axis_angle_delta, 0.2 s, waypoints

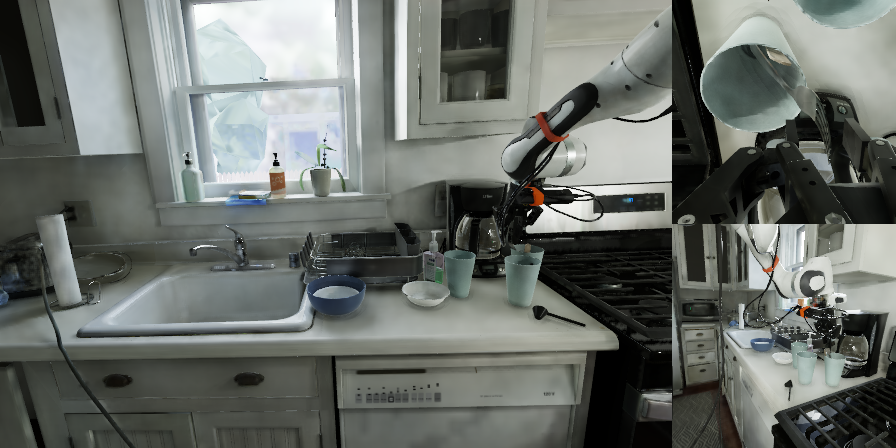R 650 -274 176, 28 -13 -95, 49 87 2, 39. Camera 45 663 452, 85 -47 -22, -49 -87 -4

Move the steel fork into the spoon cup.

position: 0.1 0.0 -0.1; rotation: -0.34 0.70 -0.62 0.5; gripper: 3.8
